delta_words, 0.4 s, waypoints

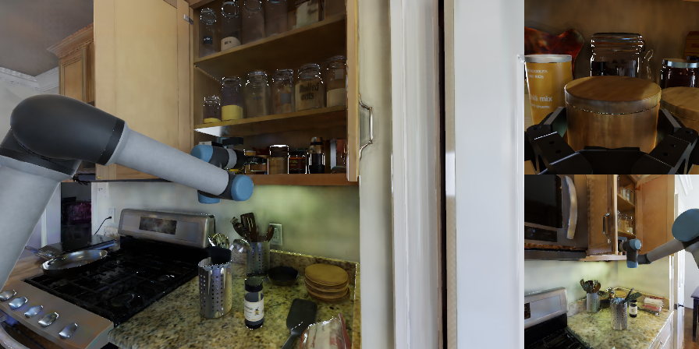R -24 -52 911, 61 3 79, 79 0 -61, 83. Camera 518, 0 0 100, 100 1 0

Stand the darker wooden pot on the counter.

R left 144 up 4 near 64 ccw 3 close 40
